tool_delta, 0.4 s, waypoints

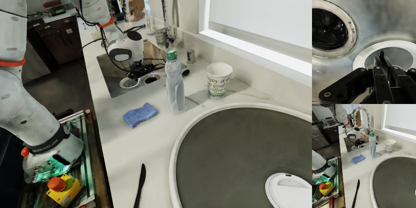R -230 539 852, -26 90 34, -83 -3 -56, 9. Camera 415, -12 67 73, 98 18 0

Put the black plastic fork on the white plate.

R508499512502502498491
